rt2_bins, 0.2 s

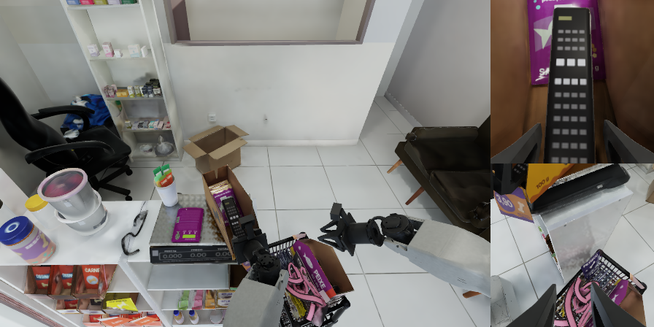R 565 -179 189, 36 68 -64, 89 -46 1, 29. L 589 71 143, 80 34 -49, 39 -92 0, 51. Base. Camera 156 60 852, 74 0 -67, 1 -100 0

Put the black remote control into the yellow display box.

0 128 128 128 128 128 128 169 127 127 130 128 129 128 106 128 128 128
